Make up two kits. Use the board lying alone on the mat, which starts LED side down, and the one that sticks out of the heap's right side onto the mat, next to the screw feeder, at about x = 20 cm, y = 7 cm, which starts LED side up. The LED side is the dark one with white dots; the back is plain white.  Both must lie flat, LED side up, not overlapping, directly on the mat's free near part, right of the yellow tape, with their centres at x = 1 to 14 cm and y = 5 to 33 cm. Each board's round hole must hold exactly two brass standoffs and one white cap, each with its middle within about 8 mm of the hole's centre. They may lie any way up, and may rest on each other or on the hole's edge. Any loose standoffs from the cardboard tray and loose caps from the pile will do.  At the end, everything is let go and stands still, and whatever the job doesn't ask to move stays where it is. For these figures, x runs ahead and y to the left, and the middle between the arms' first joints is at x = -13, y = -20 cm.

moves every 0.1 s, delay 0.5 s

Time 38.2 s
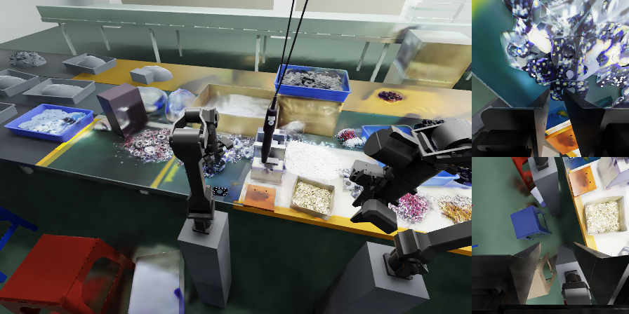C544 R570620325462593501545518588052 L469668407504600503575495566018

hold
hold
L496505494495500499500
L488513482487500497500
L487514478486500496500
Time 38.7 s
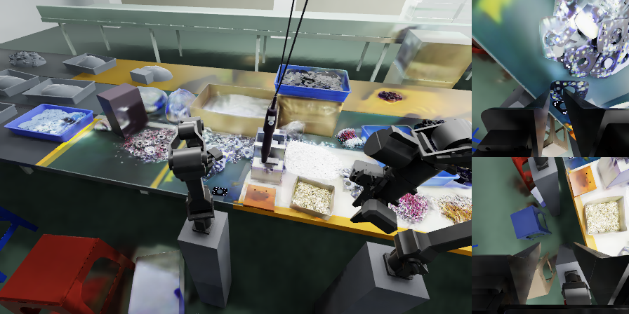C544 R570620325462593501545518588052 L464669397505600502576495564018

L493508487492501497500
L499502496
hold
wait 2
L500502500
L499504500
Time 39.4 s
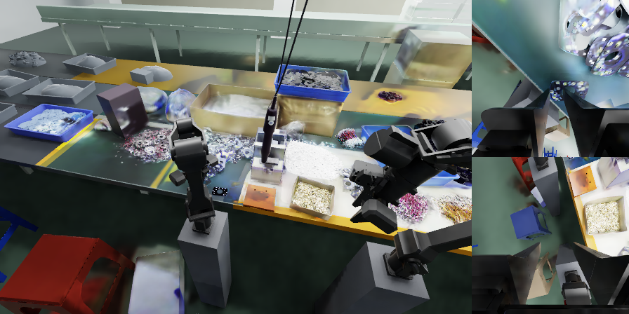C544 R570620325462593501545518588052 L461673391509599488577501564018

L500506500
L500506500
L500505500
L500505500
L500505500
L500505500
L500505500
L500505499
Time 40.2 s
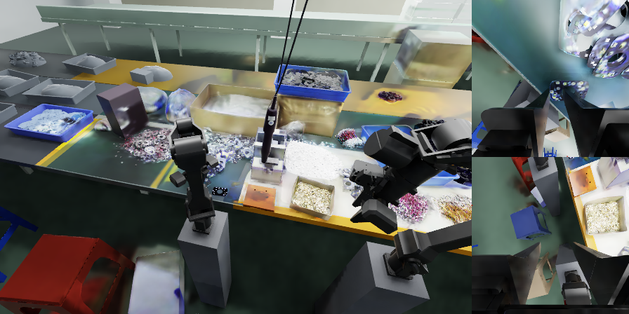C544 R570620325462593501545518588052 L461675391509599488576501564018

L500505499
L501505499
L501503500
hold
hold
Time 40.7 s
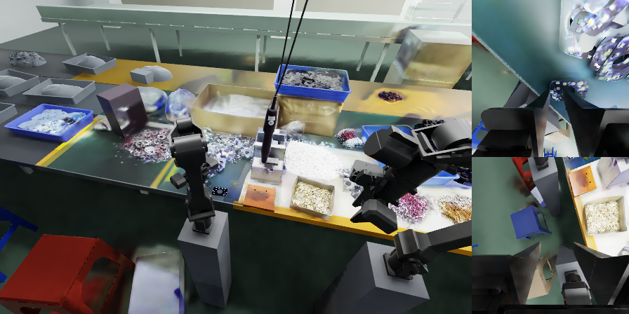C544 R570620325462593501545518588052 L461678391509599488576501564018

hold
hold
L500500500500500500514
L500500500500500500512
L500500500500500500508
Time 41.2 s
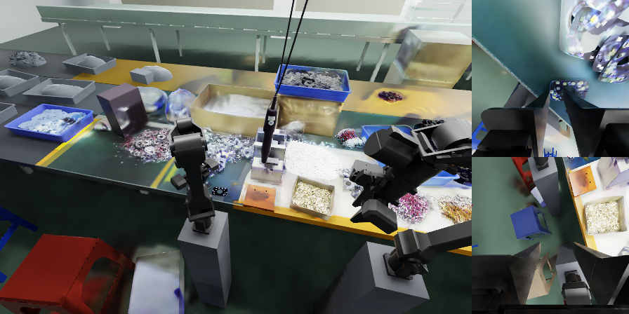C544 R570620325462593501545518588052 L461679391509599488577501564018

hold
hold
hold
hold
hold
L500494500
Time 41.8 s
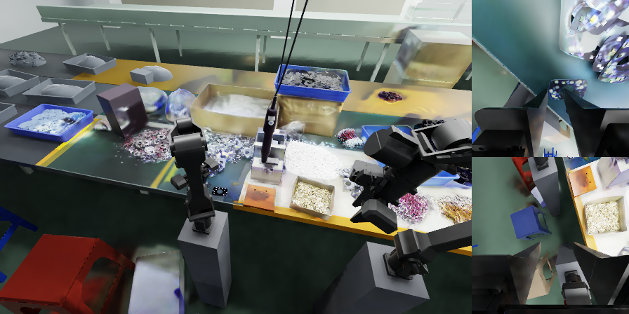C544 R570620325462593501545518588052 L461679391509599488577501564030

L500488500
L499485500
L500487499
L500493499
hold
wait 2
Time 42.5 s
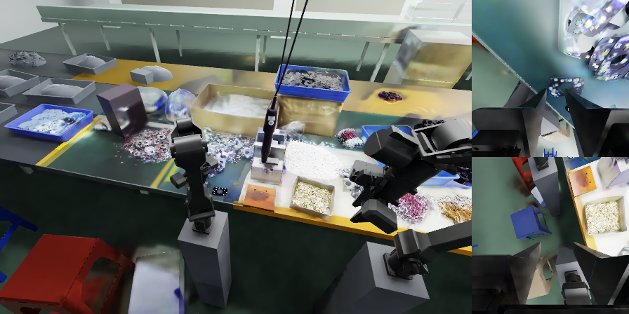C544 R570620325462593501545518588052 L461675392509599488577501564029

L501500501500501500500
L506499502501504501500
L513497502501509501500
L520496502502514500500
L526495501502518500500
L531494499502521500500
L535493496503524500500
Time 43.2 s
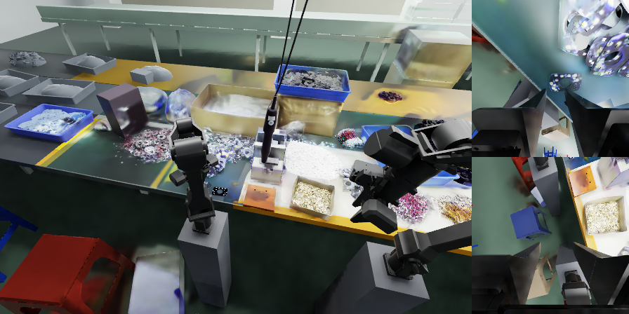C544 R570620325462593501545518588052 L462673392509599488578501563029

L537492493503526500500
L538491489503528500500
L537491484503529499500
L536492480504529499500
L533493477503528499500
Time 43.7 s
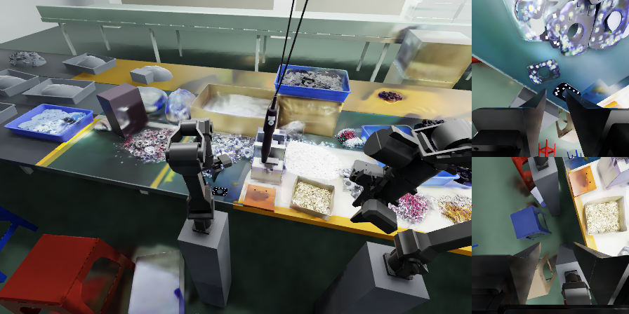C544 R570620325462593501545518588052 L475670392505599490594499535029

L529493475503527498500
L524492475503525498500
L520493475502523498500
L516495477501519498500
L512496480501516498500
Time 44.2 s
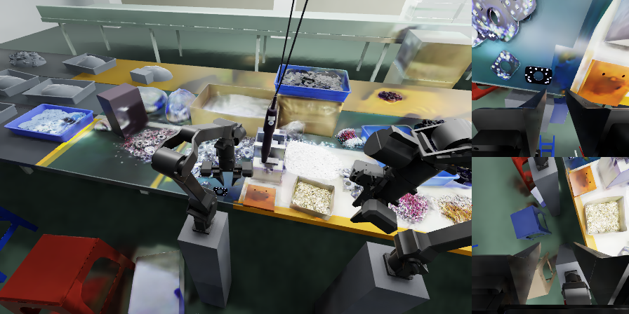C544 R570620325462593501545518588052 L493666384502600494599497485029

L508497485501512499500
L504498491501507500500
L501499496
hold
hold
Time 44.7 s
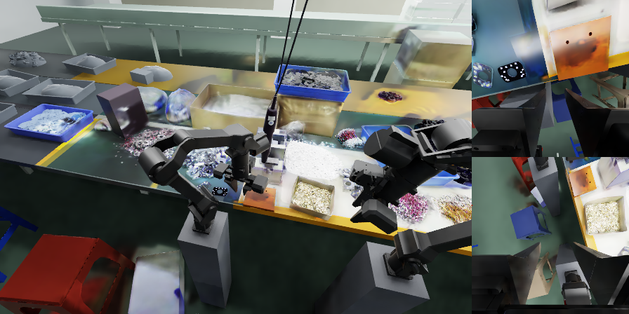C544 R570620325462593501545518588052 L503663373504600497587495450029

hold
hold
L502499501
L511495504
L522491508500501500500
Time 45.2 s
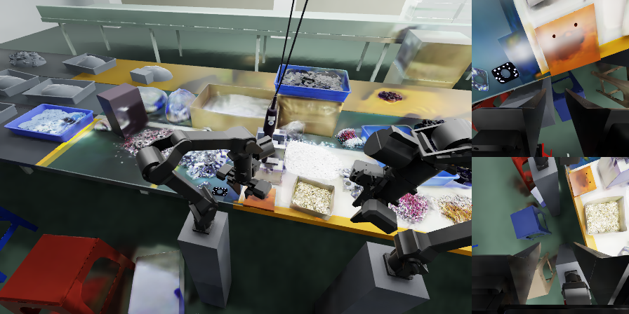C544 R570620325462593501545518588052 L504663370504600497583495445029

L533487511
L543487512500502501500
L552489512
L559493510501502501500
L562498508
L564504505501502501500
L562509501
